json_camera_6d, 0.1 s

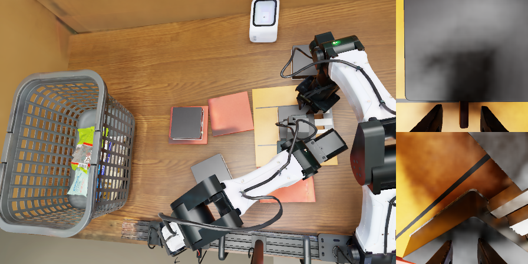R 322 -68 786, -1 43 90, 68 67 -31, 21. L 286 41 788, 23 -17 96, 97 -4 -24, 29. Camera 858, -24 -21 -95
{"right": {"position": [0.322, -0.068, 0.786], "rotation": [0.736, -0.607, 0.299, 0.677, 0.668, -0.308], "gripper": 0.021}, "left": {"position": [0.286, 0.041, 0.788], "rotation": [-0.079, -0.984, -0.159, 0.970, -0.039, -0.239], "gripper": 0.029}}

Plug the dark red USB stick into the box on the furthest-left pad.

{"right": {"position": [0.333, -0.058, 0.796], "rotation": [0.740, -0.604, 0.296, 0.673, 0.655, -0.344], "gripper": 0.020}, "left": {"position": [0.289, 0.042, 0.794], "rotation": [-0.073, -0.985, -0.158, 0.972, -0.034, -0.234], "gripper": 0.028}}
